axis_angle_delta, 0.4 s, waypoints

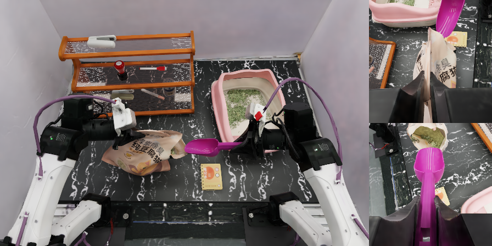R 153 -134 259, 20 91 -36, 95 -28 -16, 20. L 182 141 290, 25 -89 -38, -97 -20 -15, 6. Camera -166 10 934, 51 1 -86, 0 -100 -1

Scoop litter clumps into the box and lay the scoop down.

right position: 0.7 1.7 1.8; rotation: -0.96 0.25 -0.14 15.5; gripper: 0.0
left position: -0.1 -0.1 -1.5; rotation: 0.66 0.71 -0.24 2.1; gripper: 0.0
